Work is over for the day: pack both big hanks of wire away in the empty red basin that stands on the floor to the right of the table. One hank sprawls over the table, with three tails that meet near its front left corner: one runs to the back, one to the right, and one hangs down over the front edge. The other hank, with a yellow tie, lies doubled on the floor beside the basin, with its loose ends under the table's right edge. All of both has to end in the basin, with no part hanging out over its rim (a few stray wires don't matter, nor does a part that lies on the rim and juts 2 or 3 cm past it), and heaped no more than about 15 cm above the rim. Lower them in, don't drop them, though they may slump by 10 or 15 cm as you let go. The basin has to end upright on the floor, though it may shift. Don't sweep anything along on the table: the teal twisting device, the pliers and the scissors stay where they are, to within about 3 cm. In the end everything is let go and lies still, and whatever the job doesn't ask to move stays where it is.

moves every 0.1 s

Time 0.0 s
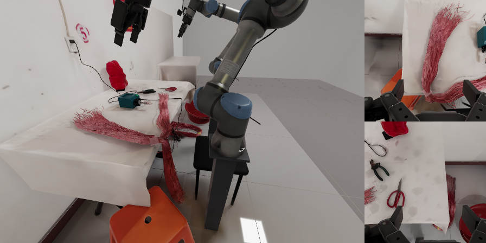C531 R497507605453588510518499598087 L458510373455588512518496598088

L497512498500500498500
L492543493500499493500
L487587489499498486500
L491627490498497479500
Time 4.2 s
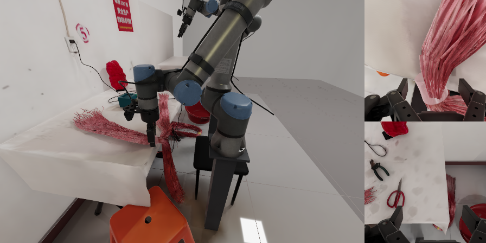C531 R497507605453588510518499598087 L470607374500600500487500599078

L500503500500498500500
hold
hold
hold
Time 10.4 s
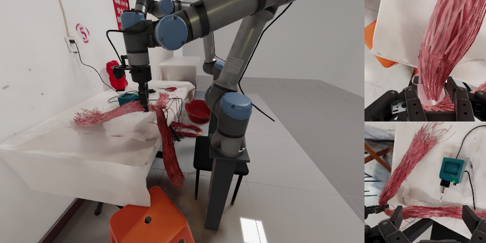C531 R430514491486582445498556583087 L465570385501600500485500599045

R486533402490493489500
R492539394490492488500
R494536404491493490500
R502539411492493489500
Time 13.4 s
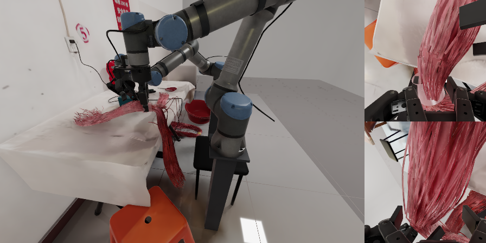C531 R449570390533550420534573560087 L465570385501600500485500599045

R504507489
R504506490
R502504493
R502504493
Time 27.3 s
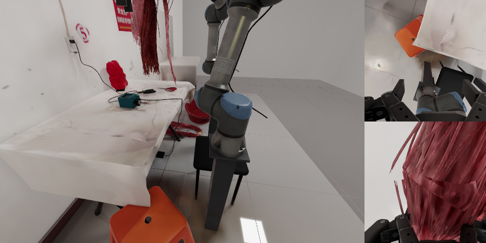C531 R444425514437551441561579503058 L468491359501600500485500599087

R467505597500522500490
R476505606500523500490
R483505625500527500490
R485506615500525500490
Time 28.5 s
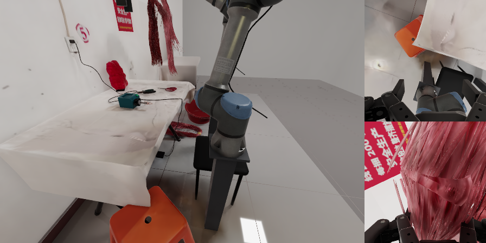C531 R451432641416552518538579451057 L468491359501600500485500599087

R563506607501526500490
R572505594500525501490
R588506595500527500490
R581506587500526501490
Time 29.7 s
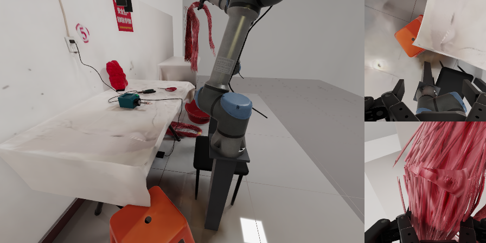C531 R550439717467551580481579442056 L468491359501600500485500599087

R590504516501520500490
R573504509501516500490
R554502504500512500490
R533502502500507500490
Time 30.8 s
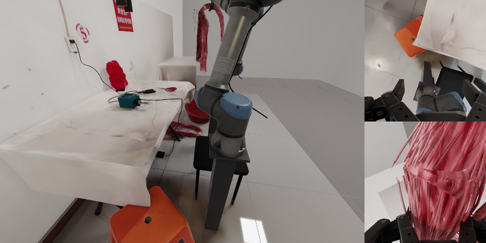C531 R577441722484550585470580447055 L468491359501600500485500599087

R491520529
R485536545
R481549557
R479562566
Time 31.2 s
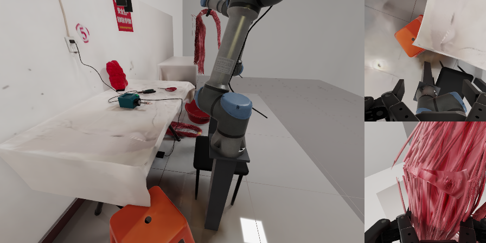C531 R573451734484550585470580448055 L468491359501600500485500599087

R479575573
R479589576
R481602575
R483615571
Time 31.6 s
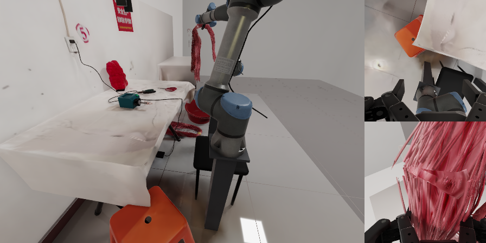C531 R564485764484550585470580448055 L468491359501600500485500599087

R487625565
R491634556
R496639545
R501643532
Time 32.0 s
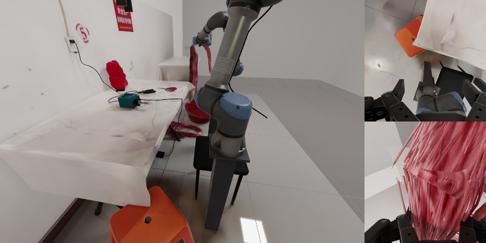C531 R561526782484550585470580448055 L468491359501600500485500599087

R505642520
R509639508
R512633497
R515625487
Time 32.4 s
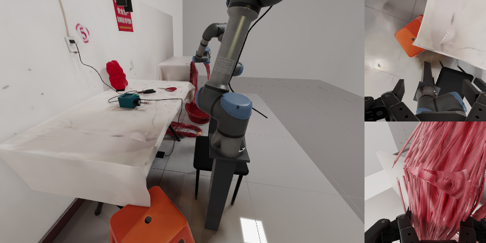C531 R563576787484550585470580448055 L468491359501600500485500599087

R517614479
R517601474
R516588471
R515573471
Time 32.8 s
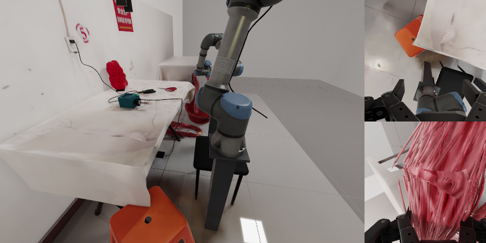C531 R569613779484550585470580448055 L468491359501600500485500599087

R513558474
R510542480
R506526487
R503512493
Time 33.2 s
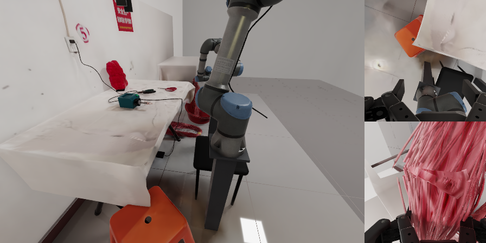C531 R573630771484550585470580448055 L468491359501600500485500599087

R501504497
R501502499
hold
hold
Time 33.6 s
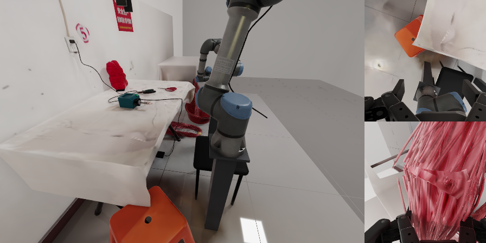C531 R573631771484550585470580447055 L468491359501600500485500599087

hold
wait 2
R498506500500499500490
R495511500500497500490
R493515501500496501490
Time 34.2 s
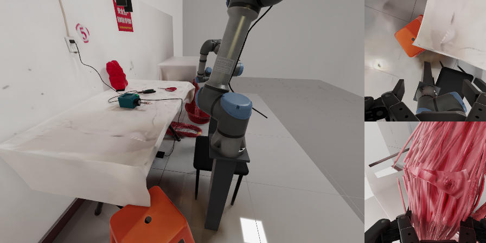C531 R572633770483550585471579447055 L468491359501600500485500599087

R494511502501496501490
R495512502501497500490
R494513502500496500490
R493515501500496500490
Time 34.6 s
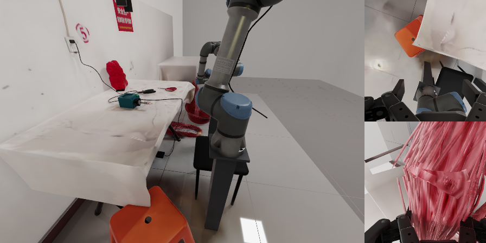C531 R571638771479550584473580446055 L468491359501600500485500599087

R492515502500495500490
R494515501500496500490
R494516502500496500490
R496512500
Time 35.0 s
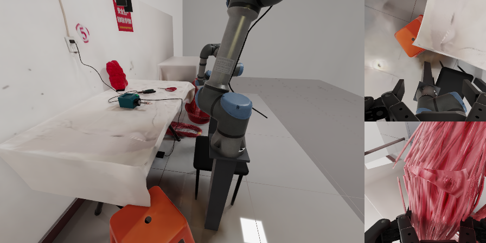C531 R568644771474550583476580445055 L468491359501600500485500599087

R495512501500497500490
R494512501500496500490
R492517501500495500490
R493517501500496500490
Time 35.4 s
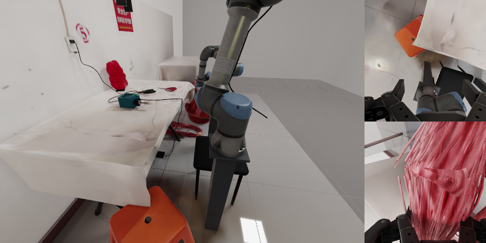C531 R566647771471549582478580444055 L468491359501600500485500599087

R494516501500496500490
R494515501500496500490
R494516501500495500490
R493515501499496500490
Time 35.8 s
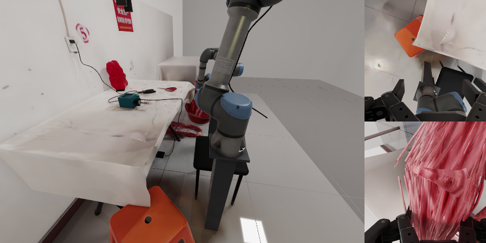C531 R564653772467549580481580443055 L468491359501600500485500599087

R494516501499496500490
R494516500499496499490
R494517500500495500490
R495517500500495499490
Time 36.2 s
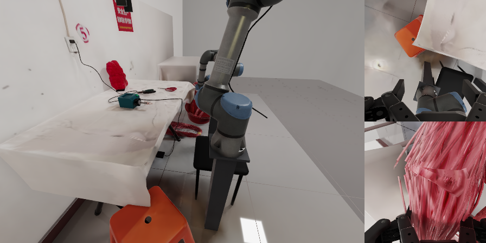C531 R562658772462550578484580442055 L468491359501600500485500599087

R495517500499495500490
R494517500499495499490
R494517500499495500490
R494516500500496500490
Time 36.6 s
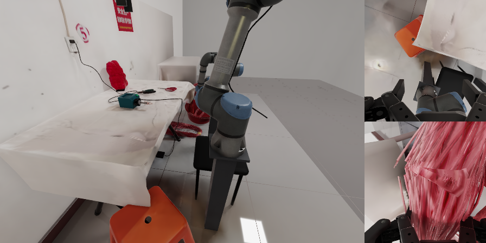C531 R559664772457550575489580441055 L468491359501600500485500599087

R495516500499495500490
R496516499499495499490
R496517499499494499490
R496518498499495499490
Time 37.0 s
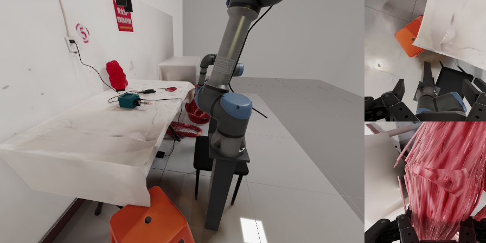C531 R558670772453551572493579440055 L468491359501600500485500599087

R496518499499495500490
R496518498498495499490
R496519498498494499490
R496516498498495499490
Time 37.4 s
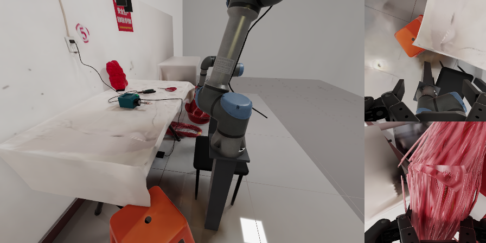C531 R557675771449552569497579438055 L468491359501600500485500599087

R497517498499495500490
R497517497499495499490
R498519497499494499490
R497519497498494499490
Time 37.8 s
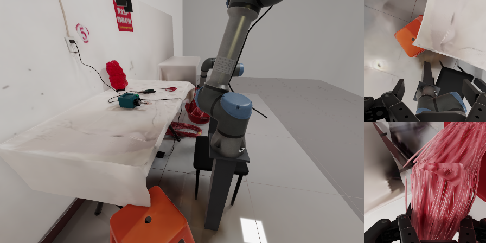C531 R556681770445553564502578438055 L468491359501600500485500599087

R498519497498494499490
R497519497498494499490
R498521496498494499490
R499517496498496499490
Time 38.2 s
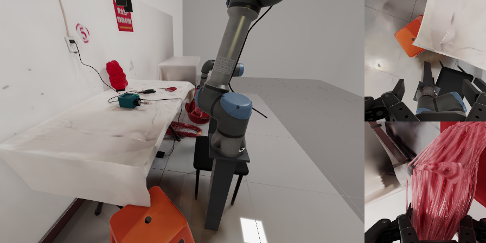C531 R555685770441554560507578438055 L468491359501600500485500599087

R500517495498495499490
R500517495498495498490
R500521495497494498490
R500521495497494498490
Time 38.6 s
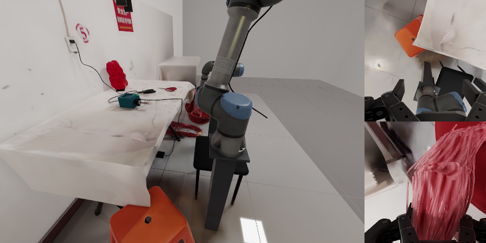C531 R554691769438556555513577437054 L468491359501600500485500599087

R500521495498494499490
R500521495498494499490
R499521494498494499490
R500520495498494498490
